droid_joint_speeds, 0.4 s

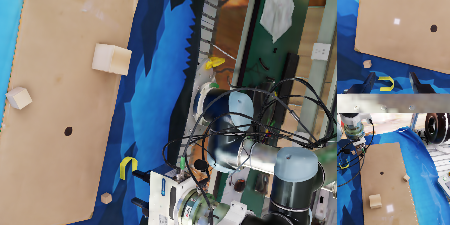R joints 10 -92 104 -102 -90 -1, 434 192 141, 0 0 -100, 20 -98 0, 63. Camera 1072 -73 656, -81 10 -58, -59 -17 79

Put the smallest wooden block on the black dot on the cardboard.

[0.39, 0.09, 0.21, -0.31, 0.00, 0.19, 0.55]
